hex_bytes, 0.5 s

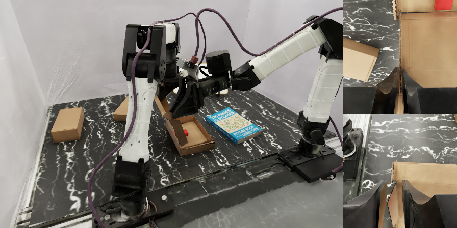R 6 322 567, -91 23 -35, -35 4 94, 23. L -36 363 746, 6 100 5, 26 3 -97, 1. Camera 506, 0 51 86, 100 0 0

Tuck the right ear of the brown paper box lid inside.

8057FB84D7CF808811DDA800800800800800800FFF
